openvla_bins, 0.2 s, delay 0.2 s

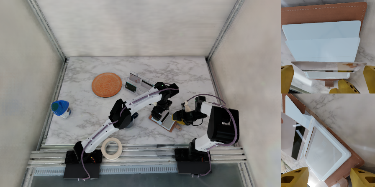R 220 169 1003, -67 33 66, 74 40 54, 49. L 135 125 1001, 12 61 79, 60 -67 43, 84. Camera 970, 2 -51 -86

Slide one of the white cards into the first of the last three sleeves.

128 128 128 128 128 128 138 128 128 128 129 127 129 216
